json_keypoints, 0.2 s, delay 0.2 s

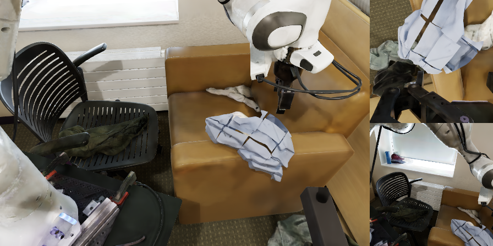R 490 -494 128, 5 -7 -100, 99 16 4, 88. Camera -106 -394 642, 63 21 -75, 31 -95 -1
{"arm": {"points": [483.4, -486.0, 247.5, 436.5, -502.8, 125.6, 543.0, -485.2, 130.1]}}

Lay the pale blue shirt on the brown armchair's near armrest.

{"arm": {"points": [481.6, -484.9, 250.8, 435.1, -502.2, 129.0, 541.6, -485.0, 133.7]}}
